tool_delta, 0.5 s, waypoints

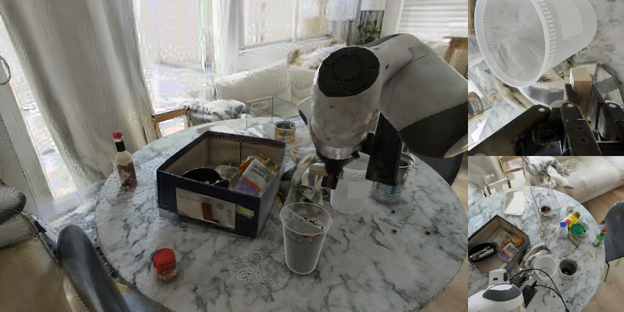R 211 339 564, 23 77 59, -36 64 -68, 14. Camera 491, -2 46 89, 100 3 0

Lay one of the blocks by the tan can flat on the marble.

R599565539501498502486
